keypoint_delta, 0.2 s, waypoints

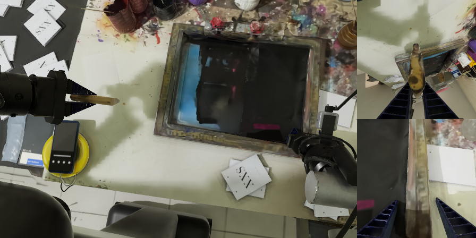R 307 849 134, 9 78 62, 99 0 -15, 70. L -269 690 196, 59 79 16, 14 -30 94, 21. Camera 875, -7 98 20, 100 7 0

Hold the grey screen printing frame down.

R500500500537500495466500504 L500500500497507480503494519
